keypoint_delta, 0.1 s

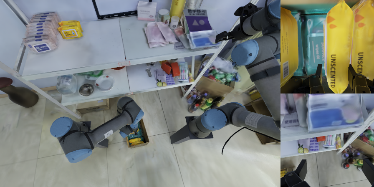R 463 511 581, -1 87 49, 100 -1 4, 87. L -63 1562 296, 0 100 1, -26 -1 97, 41. Camera 1691, 0 89 45, 100 0 0

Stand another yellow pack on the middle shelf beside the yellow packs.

L491500496500501495497501503
